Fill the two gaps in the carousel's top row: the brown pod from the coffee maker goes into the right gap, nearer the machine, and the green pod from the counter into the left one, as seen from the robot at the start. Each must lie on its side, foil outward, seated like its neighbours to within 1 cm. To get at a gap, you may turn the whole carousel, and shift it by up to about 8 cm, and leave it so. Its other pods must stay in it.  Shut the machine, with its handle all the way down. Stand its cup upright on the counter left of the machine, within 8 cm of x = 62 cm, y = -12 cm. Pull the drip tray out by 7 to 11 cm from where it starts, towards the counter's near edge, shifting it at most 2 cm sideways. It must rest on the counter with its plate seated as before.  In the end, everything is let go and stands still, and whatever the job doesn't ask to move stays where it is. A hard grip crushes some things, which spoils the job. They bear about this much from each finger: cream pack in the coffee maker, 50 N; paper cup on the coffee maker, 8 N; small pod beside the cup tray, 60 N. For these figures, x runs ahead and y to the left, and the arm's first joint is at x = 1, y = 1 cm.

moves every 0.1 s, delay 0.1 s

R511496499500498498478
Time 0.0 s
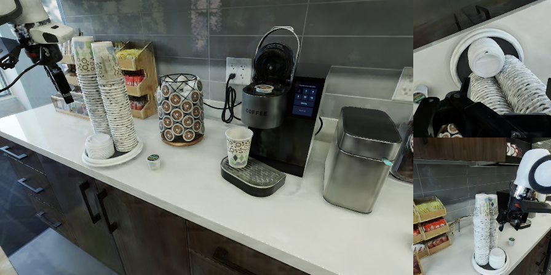C528 R391552410496597524435479573088e354476282

R521493499501497496478
R547483497502492491481
R569475496503489487491
R585468495503487485500
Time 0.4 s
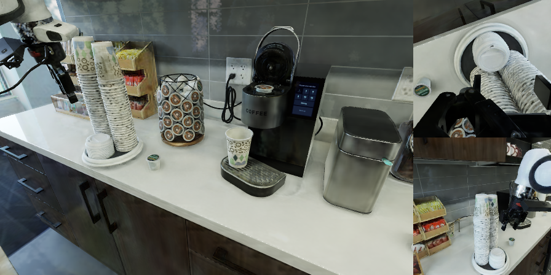C528 R397551410500597525431482571066e354476282

R590465495503486484500
R591467496503486485500
R591470497502486486500
R592475497502488487500
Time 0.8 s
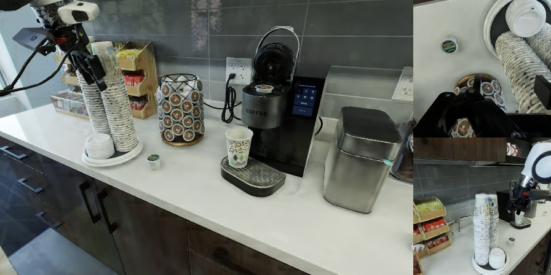C528 R423542406511595529421490561066e357476283

R594477496501490489500
R595481495501492491500
R596483494501494493500
R597486493501496494500
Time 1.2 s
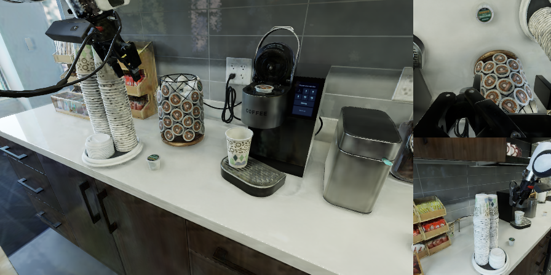C528 R449536403518593533416497554066e363475288

R597488493501497496500
R596489494502498497500
R596489495502498498500
R597489495502498498500
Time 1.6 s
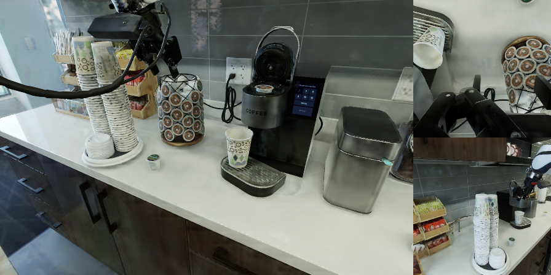C528 R476533398521591535416500554066e372475296

R597489494
R597490494501498499500
R598489494
R598489494501498499500
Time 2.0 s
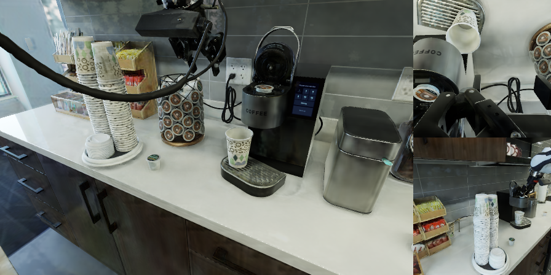C528 R503532393523590537416500554066e386478307

R598489494
R583491497
R567492500500497498500
R543493505500497498500
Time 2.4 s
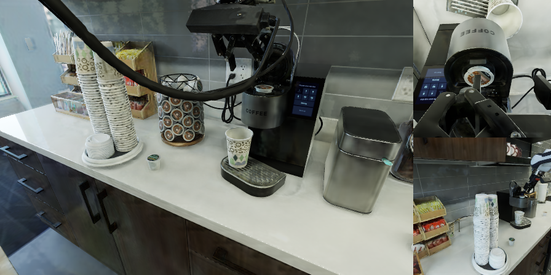C528 R528530388524590538416499555066e402487316

R525493507500497499500
R512492507
R506491505
R504491502
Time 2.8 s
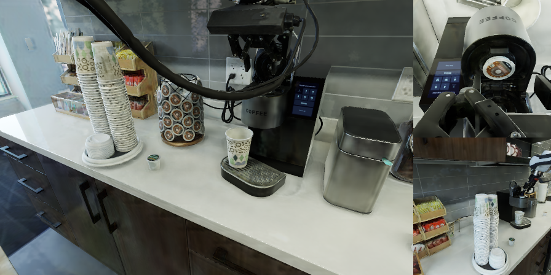C528 R536530389524590538416500554066e410493320

R504493501
R504495500
R503498500
R502500500
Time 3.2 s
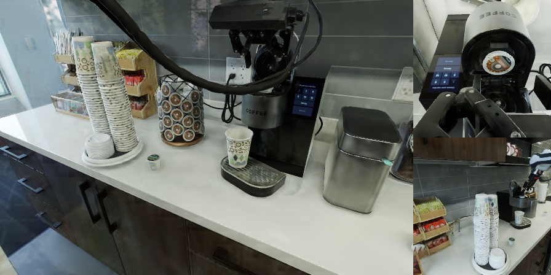C528 R536528390523589538415499553066e411494320

hold
hold
hold
hold
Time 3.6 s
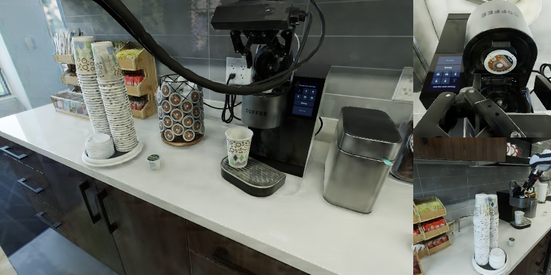C528 R537529390523589538415500553066e412495321

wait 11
R500504501
R501509503
R504521507
R507533511
R511536513
R512536514
R512529513
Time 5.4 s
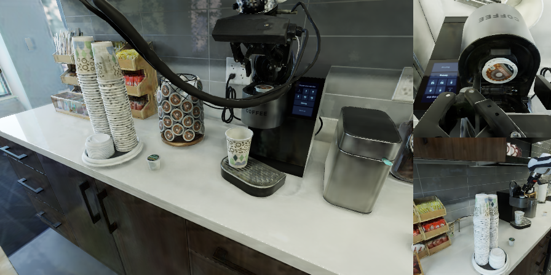C528 R537536392522590538415499553066e413496322

R511523512
R509516510
R508512508
R506508507
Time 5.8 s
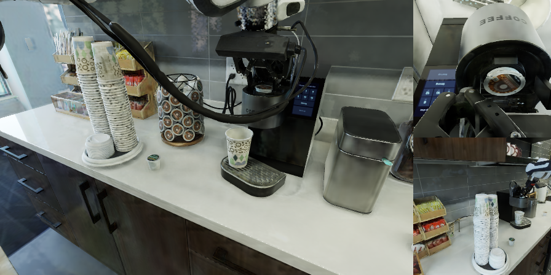C528 R539542394522590537415499553066e414498324

R506505506
R505504505
R505504505
R505504505502500498460
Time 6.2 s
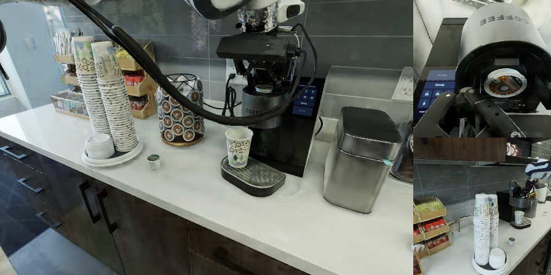C528 R539543394522590537415499553066e414498324

R505504505502500498460
R504504504501500499460
R502503502501500499460
R501503500500500500460
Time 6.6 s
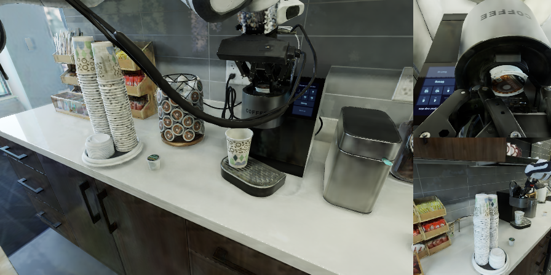C528 R540543396524589539415500553043e414498324

R501503499500500500460
R500503499500500500460
R500503499
R500503499
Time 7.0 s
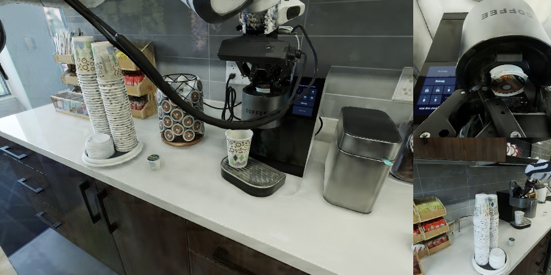C528 R540543396524589539415500553043e415498324

R499503499
R499503499
R499503499
R499503499
R499503499
R499503499
R499503499
R499503499
R499503499
R499503499
R499498499
R499492499
R499479500
R499467500
R495453501501503503490
R491444502502507505490
R475457506507521514490
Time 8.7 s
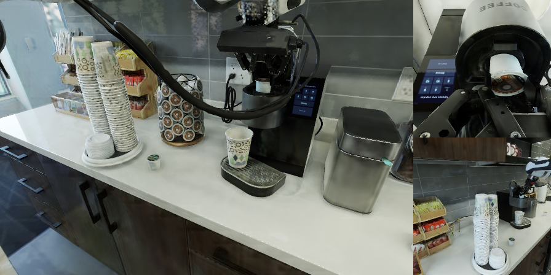C528 R540537396524589540415499553043e415498323

R460472511512532522490
R446487515516540529490
R436494513517544532490
R432499512517545535490
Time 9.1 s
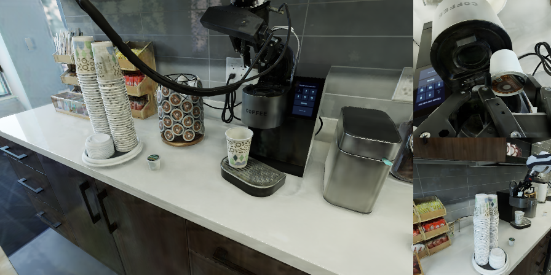C528 R531530400518588544436477573043e411495322

R430503510516545537490
R431510511515543540490
R433516513514542542490
R437521516513541544490
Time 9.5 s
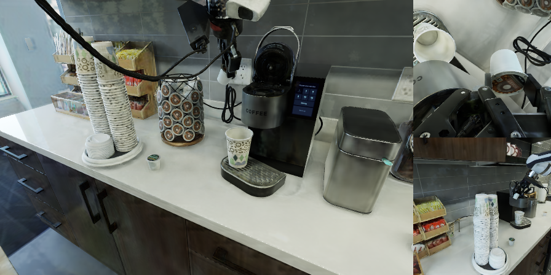C528 R514534407507585553484449584043e402488319

R440523518512540545490
R446523520510539546490
R452522522508538546490
R461520524505538547490
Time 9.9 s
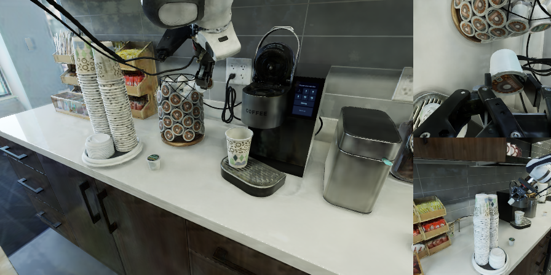C528 R498544415492577563539444573043e397485318

R468519525503537548490
R474518527501536549490
R479519529500535549490
R485516525500528541490
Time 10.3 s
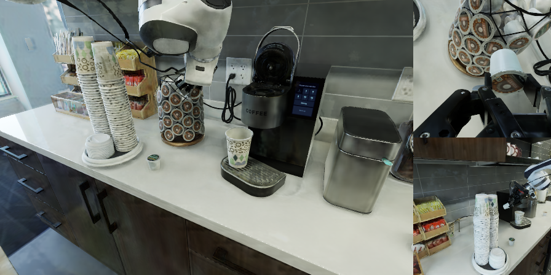C528 R488552423482568571582471549043e397485319

R488511520500522533490
R493502513499514521490
R497494507499509513490
R499489504500505508490
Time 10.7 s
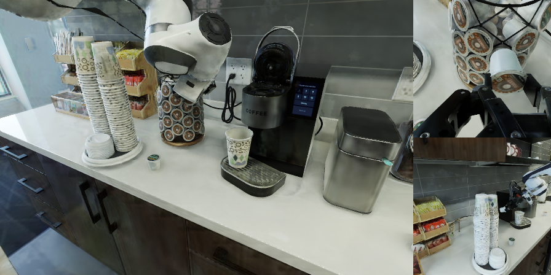C528 R485559428477562575595497532043e399487322

R499487503500504505490
R499488503500503504490
R499488503500503504490
R499488503500502503490
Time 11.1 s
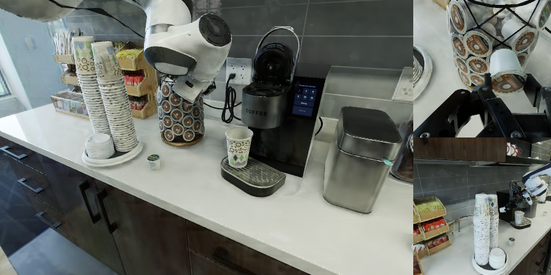C528 R485559429477562575596501529043e399487322

R499489502
R499492500
R499496498
R499500497
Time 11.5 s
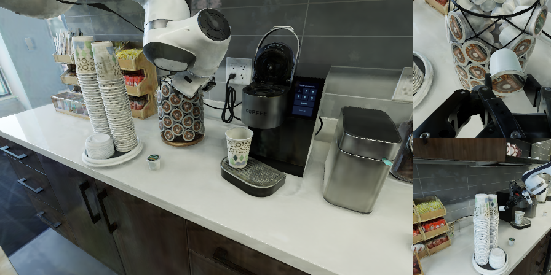C528 R485556430477561576596502527043e399487322

R500502498
R500502499
R500502500
R500502500
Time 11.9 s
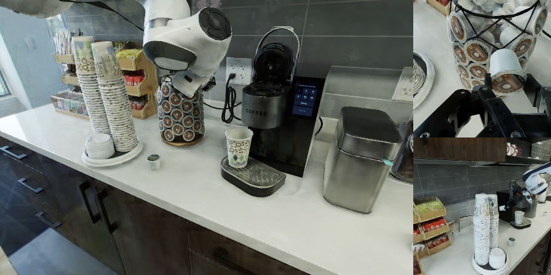C528 R485556429477561576596503527043e399487321

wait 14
R500500503
R500500505
R501499511501498499490
R502499517
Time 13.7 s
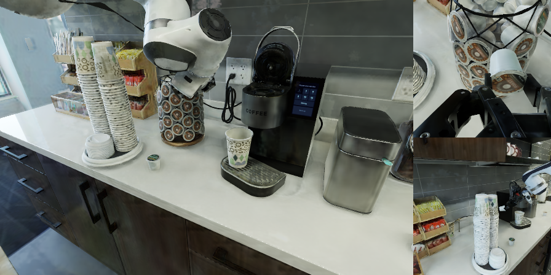C528 R485556429476561575596503528043e399487322

R501500521501497498490
R498502524501497498490
R497502525501496499490
R496502525501496499490
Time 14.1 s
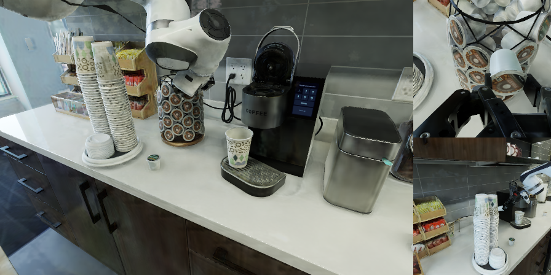C528 R484556434475561575595502530043e400489324

R498501521501497499490
R498499517
R499499512
R499498508
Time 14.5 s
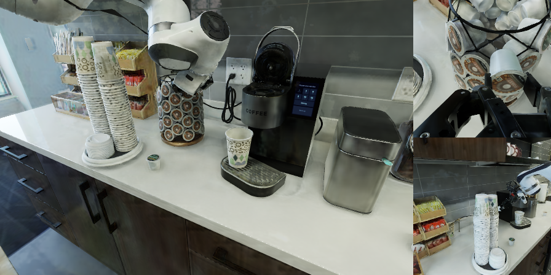C528 R483557439474562574594501533043e401491326

R500499506
R500499505
R500498504
R500498504
R500499504
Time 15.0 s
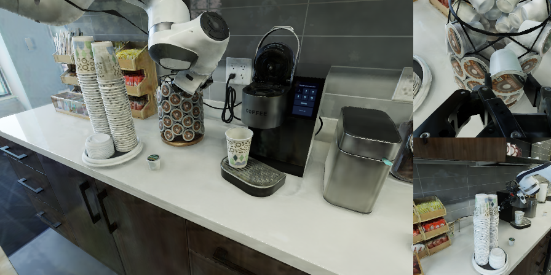C528 R482557440474562574594500533043e401491327

R501499502
R502499501
R502499500
R502499500
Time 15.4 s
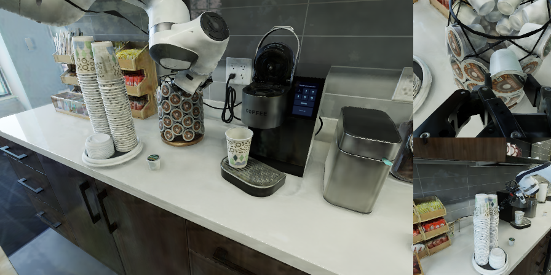C528 R482557440473561574594500534043e402491327

hold
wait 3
R499500502
R498501504500500500490
R496501508500499500490
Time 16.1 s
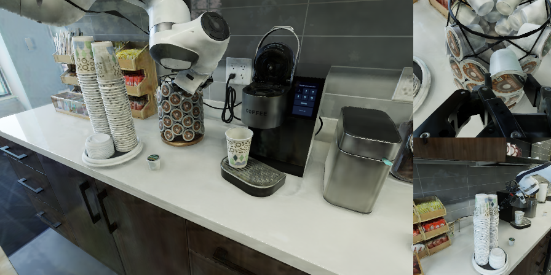C528 R482557441473561575594500534043e402491327

R495502512500498499490
R495503515
R495504516500497499490
R496503514
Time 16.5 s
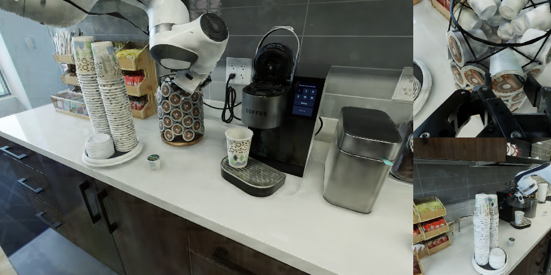C528 R481557443472561574594500535043e402492328

R496503512
R497503508
R498502504
R499501502
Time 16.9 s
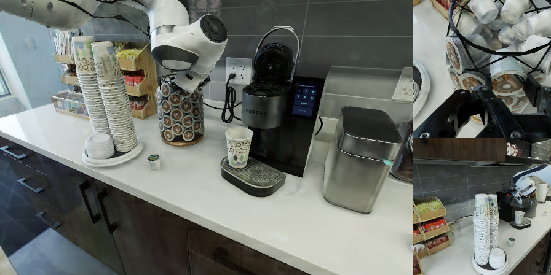C528 R480558447471560574593499537043e403493330

hold
hold
R499501501500500500525
R500501501500500500525
R500501501500500500525
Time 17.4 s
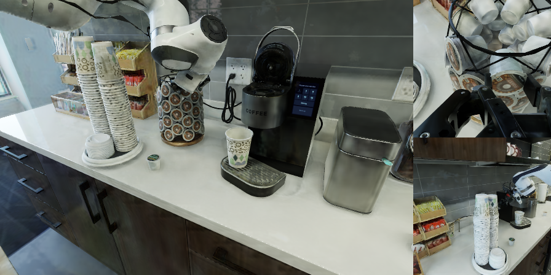C528 R480558447471560574593499537047e403494330

R500501500500500500518
R501500500500500499508
hold
hold
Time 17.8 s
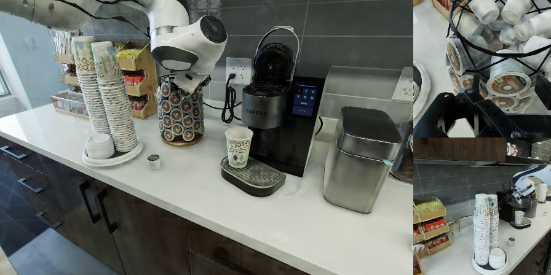C528 R480558447471561574593499537068e403494330

hold
hold
hold
hold
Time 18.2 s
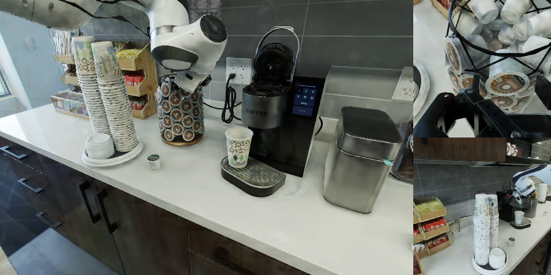C528 R480558447471561574593499537068e403494330

hold
R501499496500501500500
R503499492
R506497484500503501500
R508495476500504502500
R505476477500503502500
R499457480500503502500
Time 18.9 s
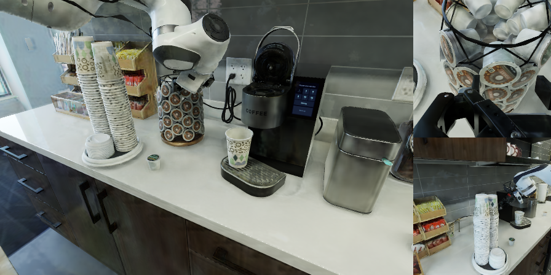C528 R484558444473561574594499535068e403493329

R483450494499503502482
R470452506497503502482
R456470521495505502485
R448488531494507501495
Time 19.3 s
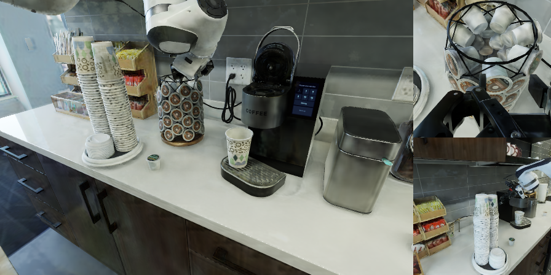C528 R482545444476562575595498532052e400490327

R444502536493508500500
R441509535493508500500
R441510532493509500500
R443508529493509500500
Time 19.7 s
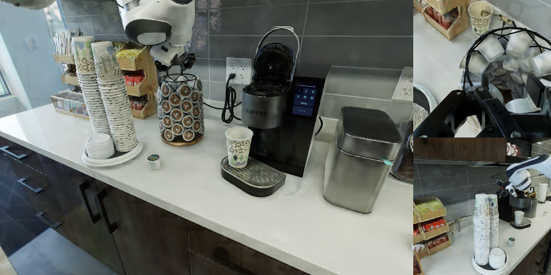C528 R467544458482566573597499525050e393488329

R453505520494508501500
R463503512495506501500
R479501500497504501500
R489501493498503501500
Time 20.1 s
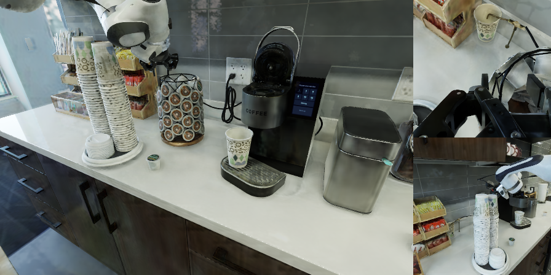C528 R454546469487570570598499519050e388487331

R494500489
R494500488
R494500488
R494500488
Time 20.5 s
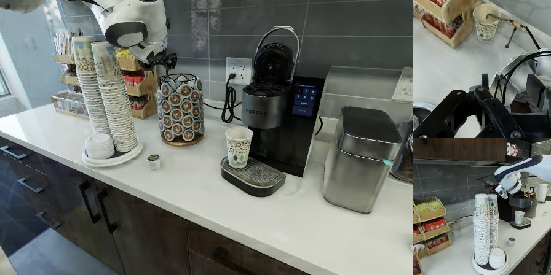C528 R454546469488570570598499517050e387487331

R494500490
R495500493
R496500496
R498501499
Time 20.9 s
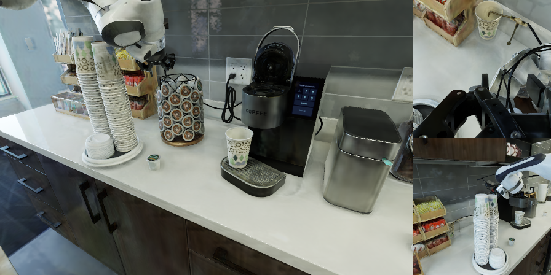C528 R452546467488571570599500517050e386486329

hold
R502501502
R502500502
R502500502
